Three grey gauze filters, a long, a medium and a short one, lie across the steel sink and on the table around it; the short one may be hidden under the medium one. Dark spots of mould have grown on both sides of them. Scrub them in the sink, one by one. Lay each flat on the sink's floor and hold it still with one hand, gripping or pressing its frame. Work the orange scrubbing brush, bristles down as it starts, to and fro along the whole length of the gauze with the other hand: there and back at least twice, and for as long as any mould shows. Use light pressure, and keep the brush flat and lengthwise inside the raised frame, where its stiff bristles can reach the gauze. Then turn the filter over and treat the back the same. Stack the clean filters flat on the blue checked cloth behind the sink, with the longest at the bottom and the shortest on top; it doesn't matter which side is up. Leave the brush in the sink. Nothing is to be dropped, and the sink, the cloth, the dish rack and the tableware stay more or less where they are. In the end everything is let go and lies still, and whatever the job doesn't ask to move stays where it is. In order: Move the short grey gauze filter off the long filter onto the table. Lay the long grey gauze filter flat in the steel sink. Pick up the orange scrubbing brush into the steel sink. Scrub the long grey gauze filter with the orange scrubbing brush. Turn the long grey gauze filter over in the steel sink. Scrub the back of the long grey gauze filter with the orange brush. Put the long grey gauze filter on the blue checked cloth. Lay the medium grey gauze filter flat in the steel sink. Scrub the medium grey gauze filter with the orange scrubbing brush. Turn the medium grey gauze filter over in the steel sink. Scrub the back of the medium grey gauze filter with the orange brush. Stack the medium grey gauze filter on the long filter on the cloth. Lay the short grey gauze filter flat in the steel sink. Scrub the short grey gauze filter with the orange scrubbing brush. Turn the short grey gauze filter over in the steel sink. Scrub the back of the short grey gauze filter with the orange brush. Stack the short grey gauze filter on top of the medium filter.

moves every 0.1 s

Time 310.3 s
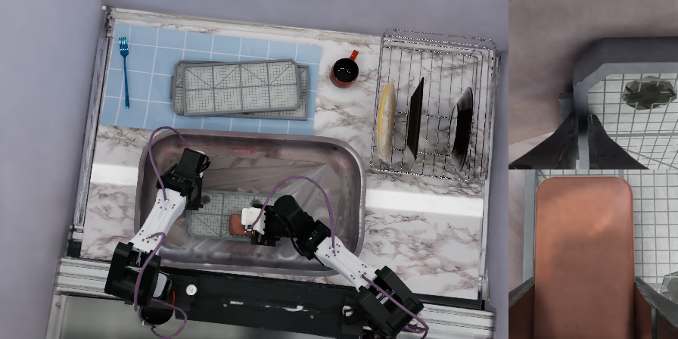C583 R494864260417556502504503600052 L454872274501600508600500494007

R475504501498499495490 L499508499
R466504502499500496490 L499508499
R460502502499500497490 L499508499
R458502500498500497490 L499508499
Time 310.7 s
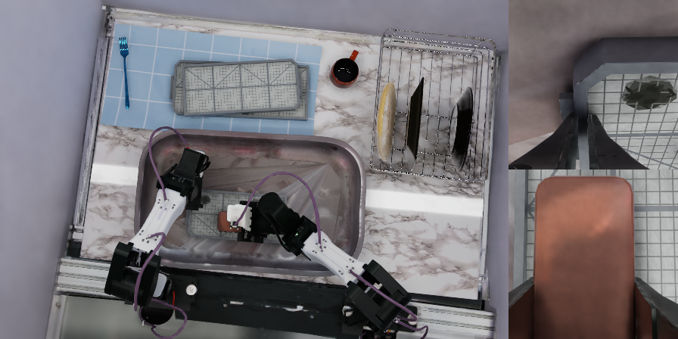C583 R485864262418557502504503600052 L454872274501600508600500494007

R456502499498500498490 L499508499
R455502498 L499508499
R460502497 L499508499
R464503496 L499508499
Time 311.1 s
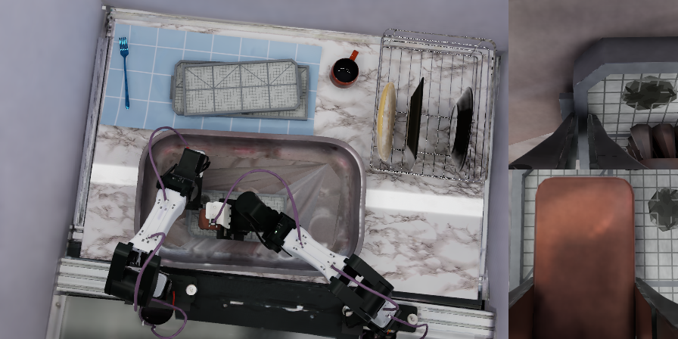C583 R472864263418557502504503600052 L454872274501600509600500494007

R492506494 L499508499
R516509493 L499508499
R522508492498499498490 L499508499
R535508490498499496490 L499508499
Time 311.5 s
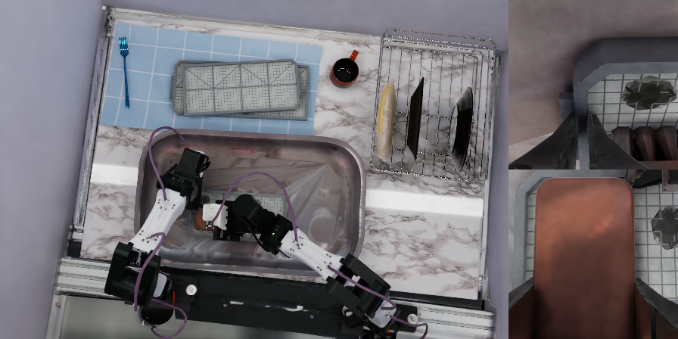C583 R471864263416555503504501600051 L454872274501600509600500494007

R546508490497499495490 L499508499
R543509490497499494490 L499508499
R547507492497499494490 L499508499
R548507492497499494490 L499508499
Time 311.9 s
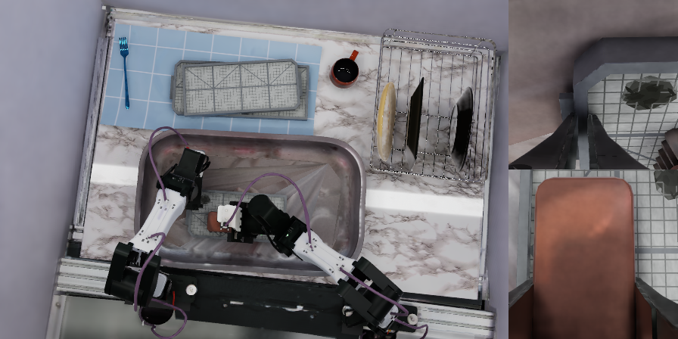C583 R480864262416555502504502600052 L454872274501600509600500494007

R542509491497499494490 L499508499
R546509492497499494490 L499508498
R548509491497499494490 L499508498
R542509491497499494490 L499508498
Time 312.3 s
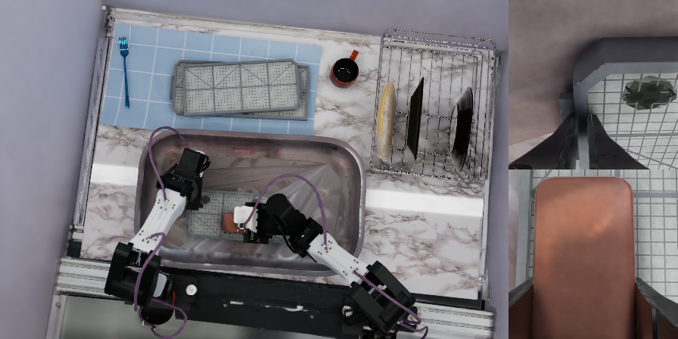C583 R489864261416555502503502600052 L454872274501600509600500494007

R528505497497500495490 L499508498
R511503501497499495490 L499508498
R498503507498499495490 L499508498
R490504515498499495490 L499508498
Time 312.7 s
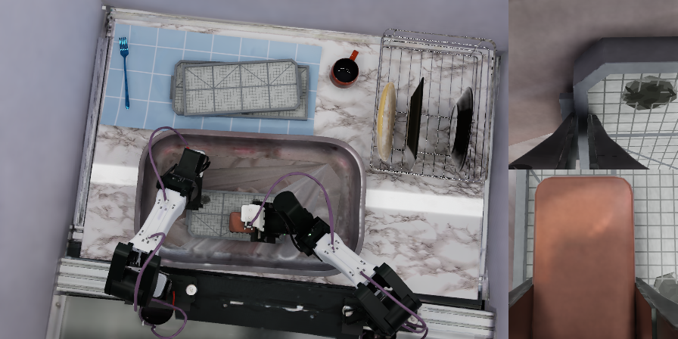C583 R494864262417556501504504600052 L454872274501600509600499494007

R481504524498499496490 L499508498
R475504530500500496490 L499508498
R471500527501500497490 L499508498
R468501523502500497490 L499508498
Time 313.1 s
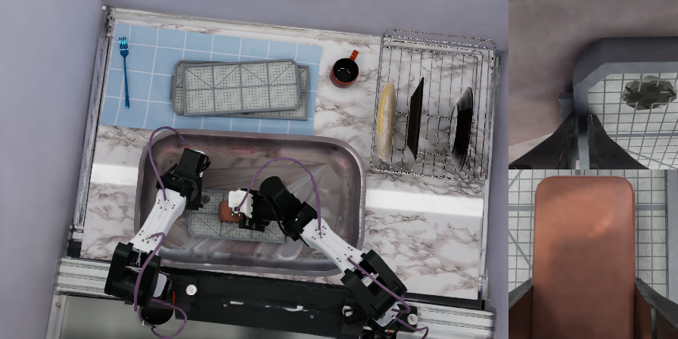C583 R486864270418557499503507600052 L454872274501600509600500495007

R466501516502501497490 L499508498
R462499509502500497490 L499508498
R464498503 L499508498
R467500500 L499508498
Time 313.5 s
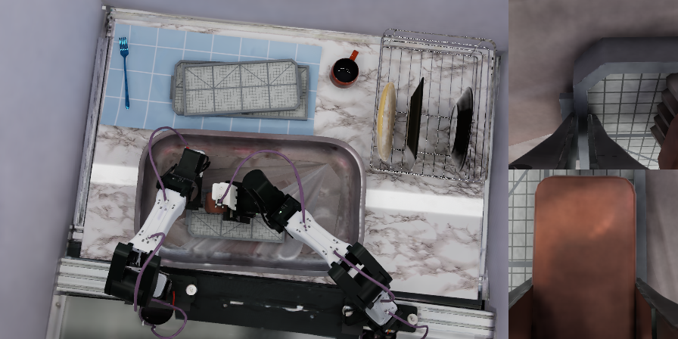C583 R476865275419558501504504600052 L454872274501600509600500495007

R491501496 L499508498
R513504495 L499508498
R530504493 L499508498
R541503491 L499508498
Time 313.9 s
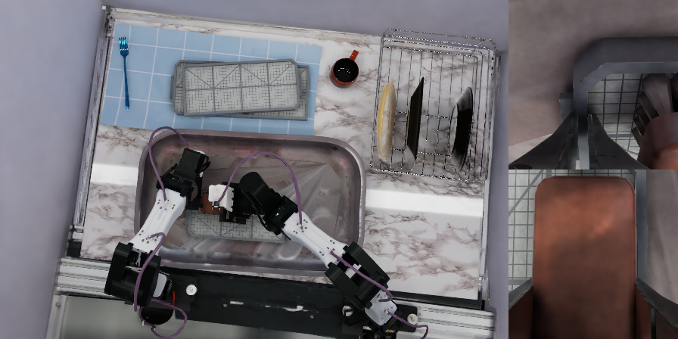C583 R476865274417556502504502600052 L454872274501600509600500495007

R550503490497499497490 L499508498
R553503493498499496490 L499508498
R552503493498500496490 L499508498
R548503492498499496490 L499508498
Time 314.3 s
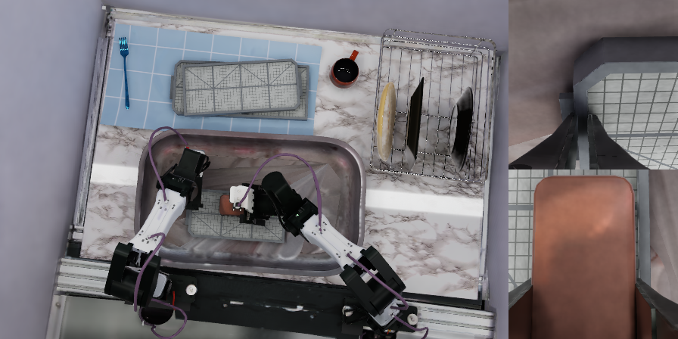C583 R489865273417556502504503600052 L454872274501600509600500495007

R539502492498499496490 L499508498
R521500489498499496490 L499508498
R507501486498499496490 L499508498
R499500484498499496490 L499508498
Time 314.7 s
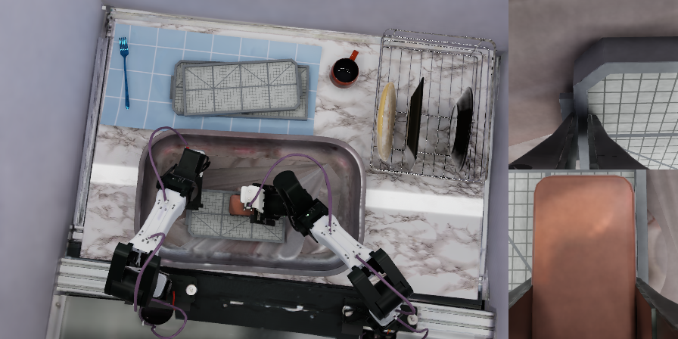C583 R494865273417556502504503600052 L454872274501600509600500495007

R498500484498499496490 L499508498
R497499484498500496490 L499508498
R495499482498499497490 L499508498
R493499481497499497490 L499508498
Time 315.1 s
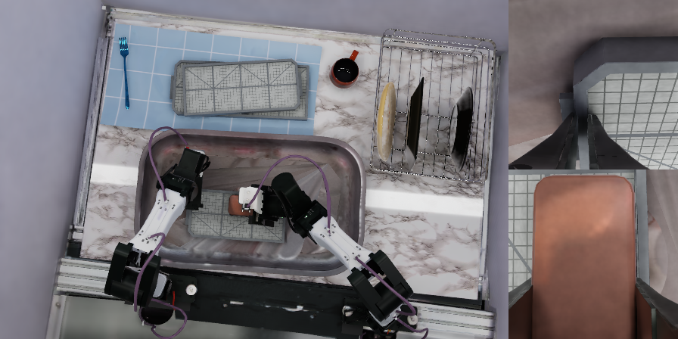C583 R493865273418558504506502600052 L454872274501600509600500495007

R491498480497498498490 L499508498
R491498480497498498490 L499508498
R492498480497497499490 L499508498
R494498482497497499490 L499508498
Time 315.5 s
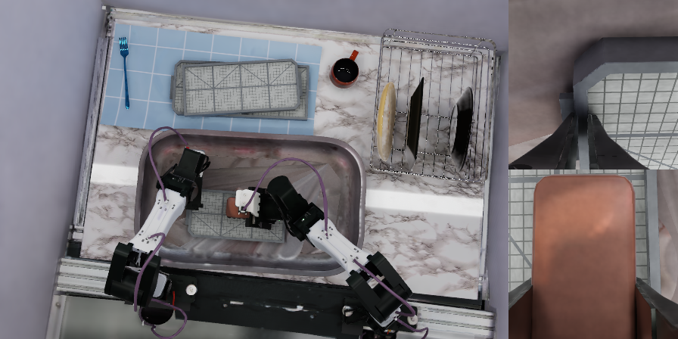C583 R492865271419558504506502600052 L454872274501600509600500495007

R496498485497498499490 L499508498
R498498487497498499490 L499508498
R500500500500500500490 L499508498
L499508498
L499508498
L499508498
L499508498
L499508498
L499508498
L499508498
L499508498
L499508498
L499508498
L499508498
L499504498499500500522
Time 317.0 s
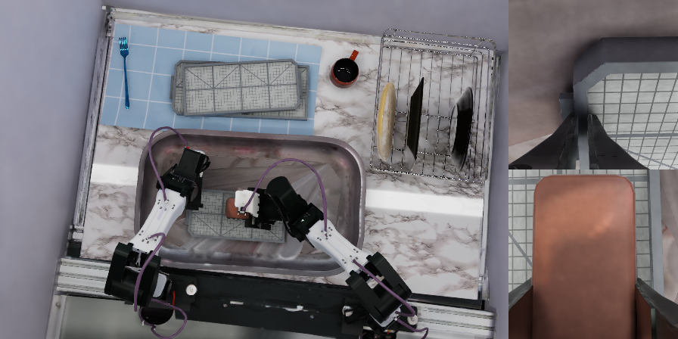C583 R491865271419559504506502600052 L454872274501600509600500495007

L499500498499500500522
L499498498499500500519
L493496498499500503500
R500485499 L493491498499500503500
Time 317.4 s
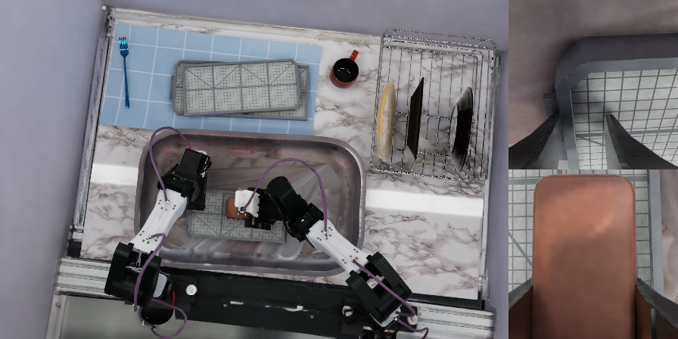C583 R491865271419559504506502600052 L457871274504600509600496494026

R500470500 L493485497499500503500
R501455501 L493471498499500503500
R502440505 L494457499499500503500
R506436518503500503490 L497450500501502501500
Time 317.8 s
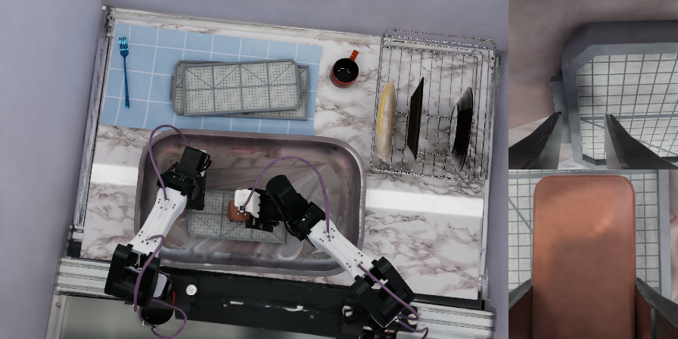C583 R493862269422562501506507600052 L456868274502600507600498494026

R512439528505500504490 L498450497502503500500
R527456541504499504490 L502462487504511497500
R542472553503498503490 L508473482505519495500
R549482560503497503490 L516483478508529491500
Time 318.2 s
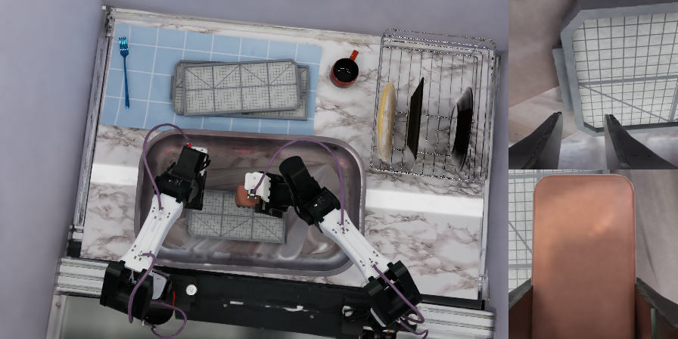C583 R501848281420561503508506599052 L457857274506599513599496485026

R549492561502495503490 L523490474510535488500
R539505546501494502490 L528495474511539485500
R529511533501493502490 L532494479514541483500
R516520518502493503490 L535494483515542481506
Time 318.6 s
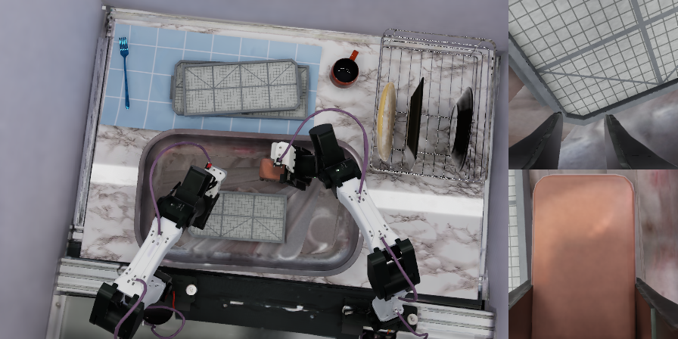C583 R515853297421562502509508599052 L464858265521596516587489452027

R506525512504493504490 L536494484515542481506
R500526509505495504490 L536494484515542480505
R498527508505496505490 L537493483516543480500
R497521509506497505490 L538492482516543479500
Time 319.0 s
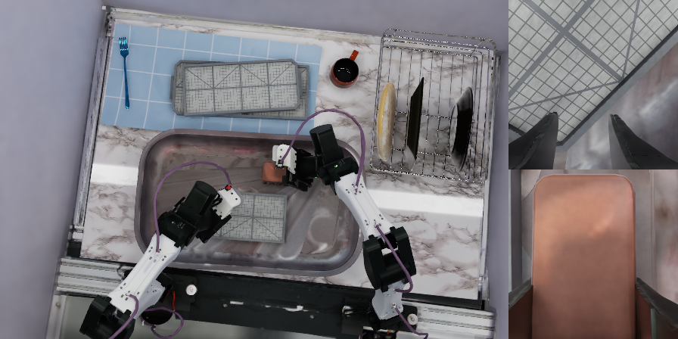C583 R516864296422562498505511599052 L472859259541590515560485421032

R497515512506498505490 L539491482517543479500
R497509513507498505490 L539490482516543479500
R497508512507498505490 L539491481516544479500
R498507509505498504519 L536490482515540480505
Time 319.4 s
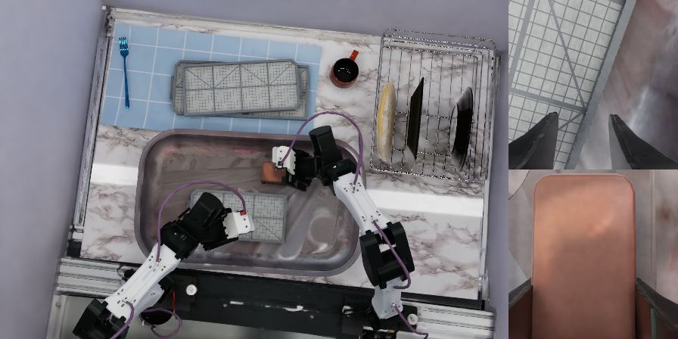C583 R515867296420561498504508600052 L481860254558581506524490403032

R499506507504499503519 L534490483514537480500
R499504506503499502518 L525488489510526484500
R500501506503499502500 L518487494507517487500
R500496507503499502500 L512487497505510491500
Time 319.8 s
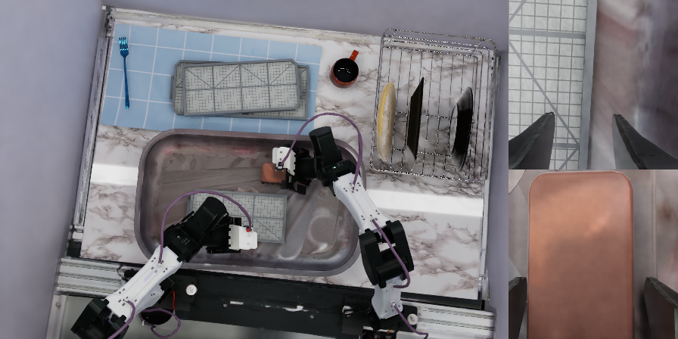C583 R515869296420560498504508600069 L486860251566575498501496400036

R501494508503500502500 L509489497503507493500
R501486508503500502500 L508490496502506494500
R501479508503499502500 L507490496501505494500
R500465508503499502500 L506491497501504495500
